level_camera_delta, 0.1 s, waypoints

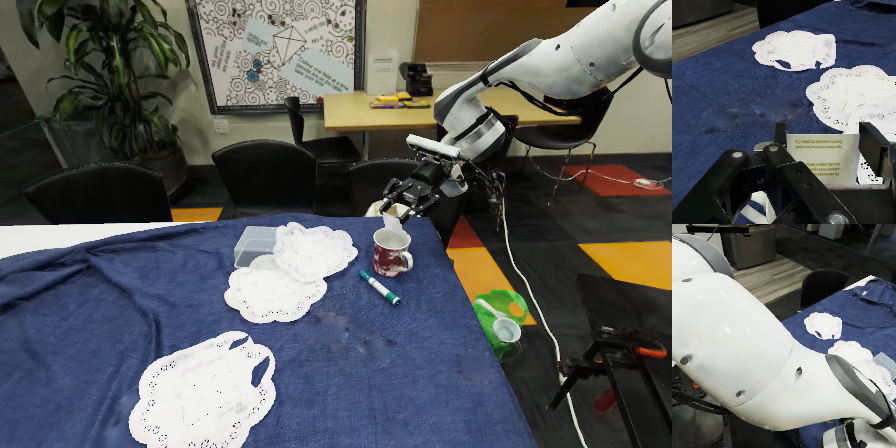R 127 412 651, -69 35 -64, -68 0 73, 57. Camera 579, -1 56 83, 100 2 0

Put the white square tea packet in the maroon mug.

R498499501501500500473
